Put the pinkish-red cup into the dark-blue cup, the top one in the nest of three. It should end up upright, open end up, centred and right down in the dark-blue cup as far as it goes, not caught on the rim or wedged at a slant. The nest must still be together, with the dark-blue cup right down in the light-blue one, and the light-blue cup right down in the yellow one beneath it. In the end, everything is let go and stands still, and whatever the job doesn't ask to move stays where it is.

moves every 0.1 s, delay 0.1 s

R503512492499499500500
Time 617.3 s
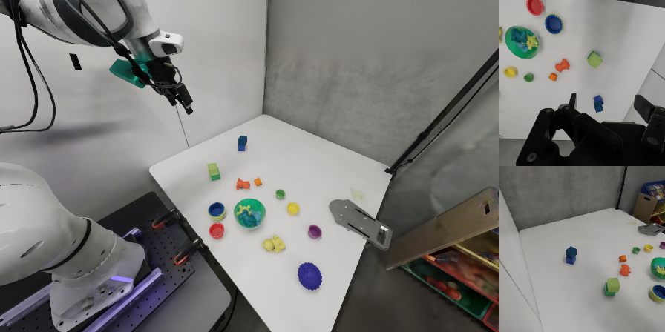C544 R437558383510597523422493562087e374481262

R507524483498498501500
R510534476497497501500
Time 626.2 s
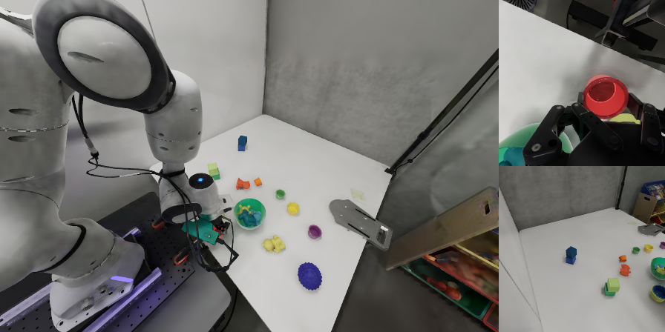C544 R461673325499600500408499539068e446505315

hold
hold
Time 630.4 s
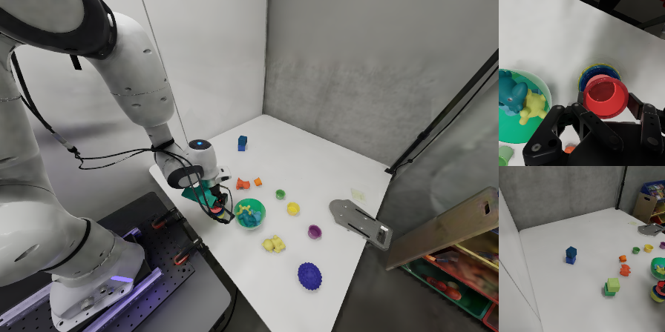C544 R457659350499600499409500541068e425493320

R502517501
R502511501
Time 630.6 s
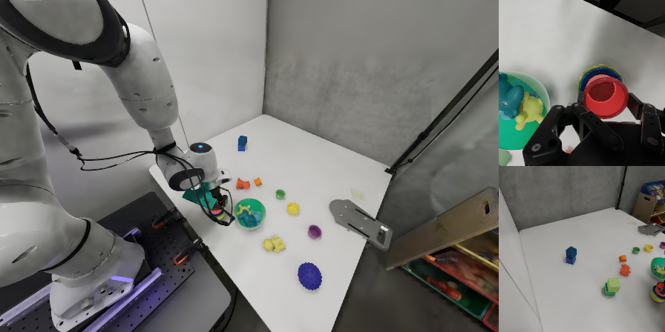C544 R457661350499600499409500541068e426495322

R501509500
R500508499
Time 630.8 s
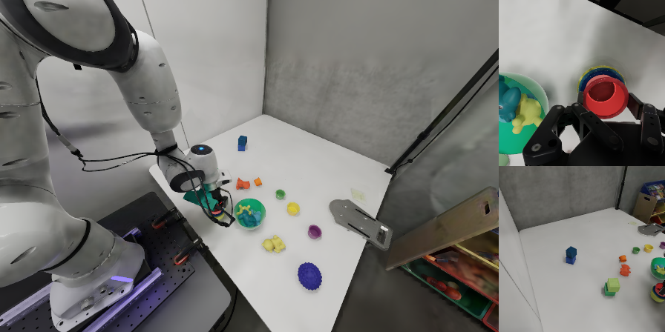C544 R457664350499600499409499541068e428497324

R500509498
R500510498
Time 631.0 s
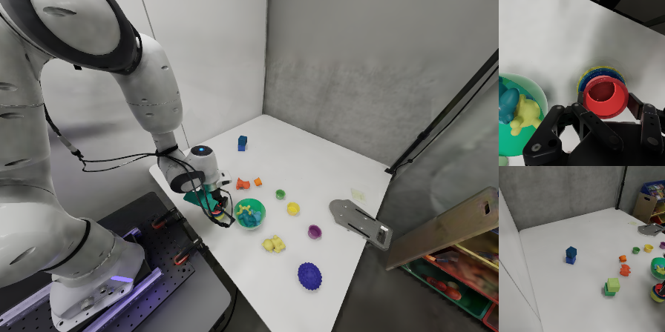C544 R457665350499600499409499541068e429498324

R500508498
R501506499
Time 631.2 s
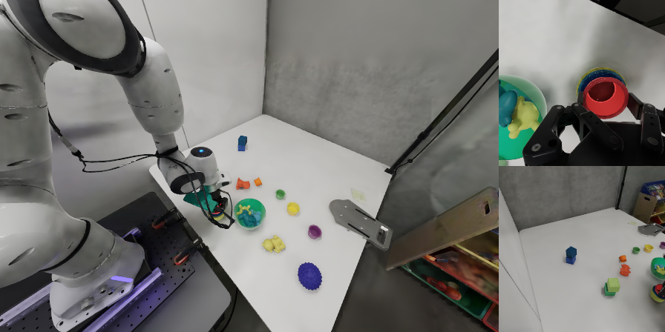C544 R457666350499600499409499541068e430499325

R501503500
R501501500
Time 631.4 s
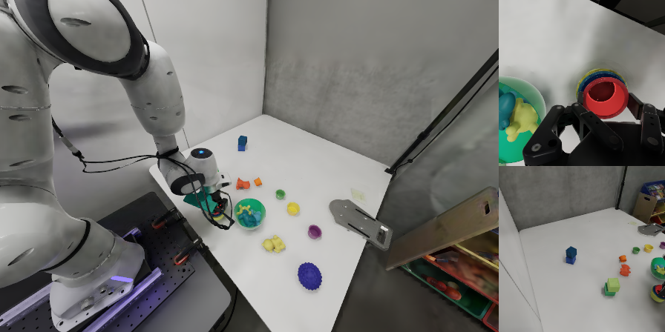C544 R456667350499600499409499541068e430499325

hold
hold
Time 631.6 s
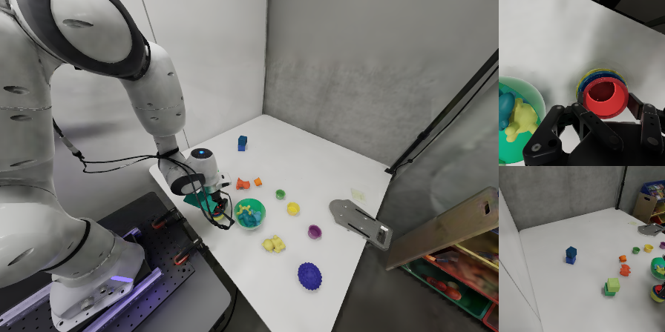C544 R456667350499600499409499541068e430500325

hold
hold
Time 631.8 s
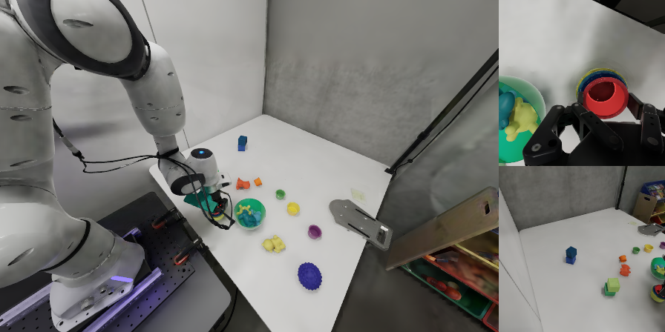C544 R456667350499600499409500541068e430500325

hold
R500500499500499500519
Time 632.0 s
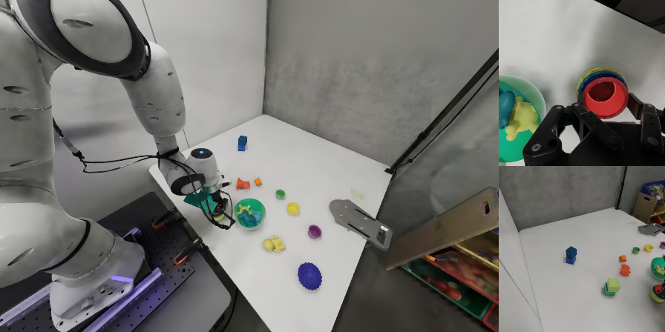C544 R457667350499600499408500540068e430500325

R500500499500500500519
R500500500500500500519
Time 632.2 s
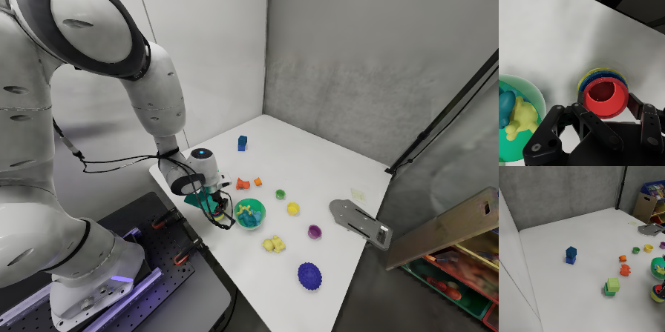C544 R457667350499600499408500540071e430500325

R500500500500500500513
hold
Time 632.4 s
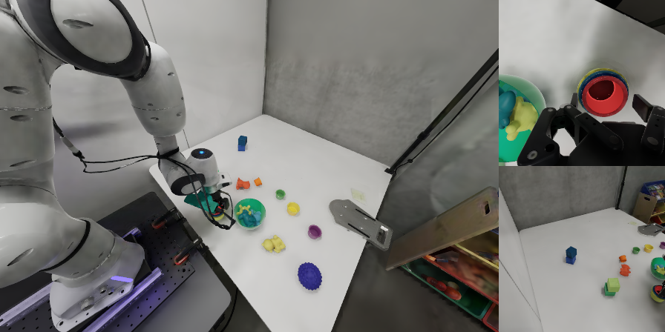C544 R457667350499600499408500540085e431500325

hold
hold
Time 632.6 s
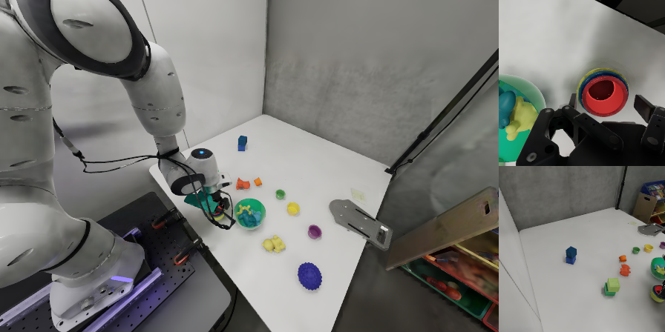C544 R457667350499600499408500540087e431500325

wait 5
R500483500
R500465500
R500443500
R497424497
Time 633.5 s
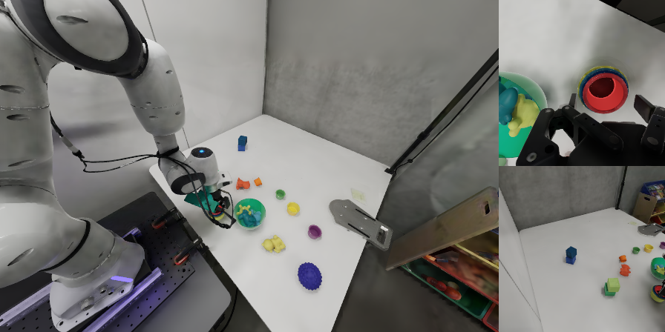C544 R458665351500600500408500540087e429498324

R494435496
R489452495
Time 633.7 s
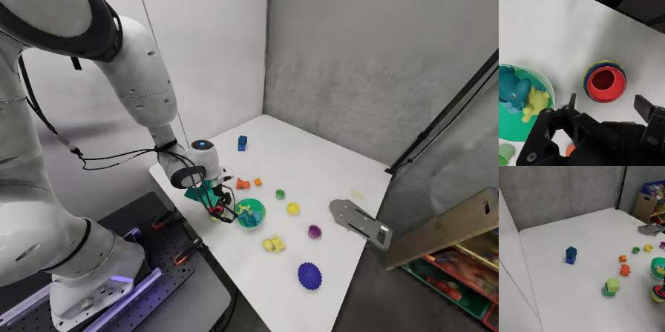C544 R460656351500600499408500539087e423492319

R487473493
R489488491
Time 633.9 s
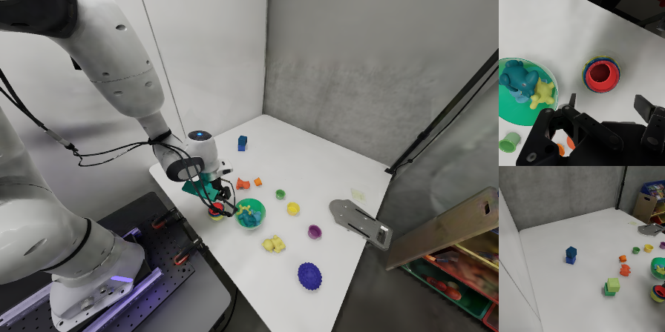C544 R459650352500600501408500539087e418487315

R492495492
R494496494
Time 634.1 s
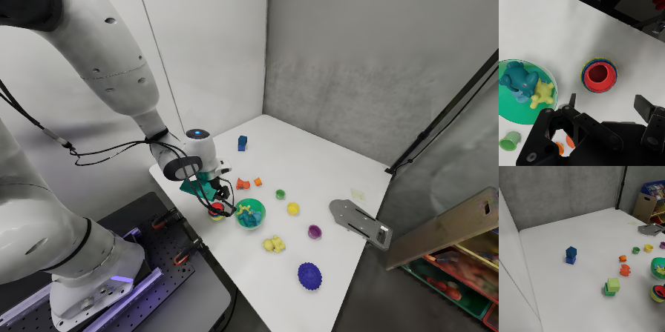C544 R458648351500600501408500539087e417486313

R496495496
R497495499
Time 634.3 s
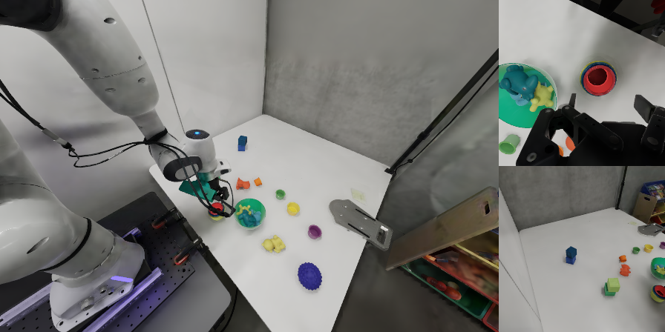C544 R457648350499600499408500539087e416486312

R498495500
R499497500
